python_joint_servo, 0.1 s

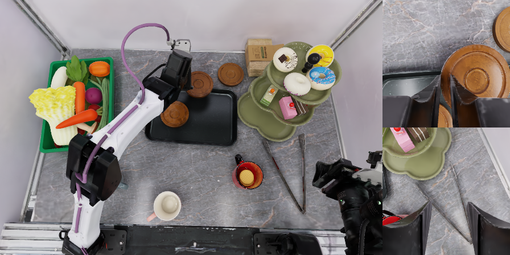R joints -7 35 47 -41 11 6, 221 -359 234, 82 -29 -49, -33 -94 0, 51. L joints -28 135 115 -22 -12 -20, 554 31 97, 75 -15 -65, -10 -99 12, 12. Camera 150 2 766, 31 0 -95, 2 -100 0
right.servo_j([-0.122, 0.616, 0.815, -0.720, 0.198, 0.107])
right.gripper.move(0.051)
left.servo_j([-0.490, 2.359, 2.004, -0.378, -0.217, -0.349])
left.gripper.move(0.012)

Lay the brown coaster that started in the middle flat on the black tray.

right.gripper.move(0.050)
left.servo_j([-0.565, 2.176, 1.704, -0.203, -0.106, -0.250])
left.gripper.move(0.000)
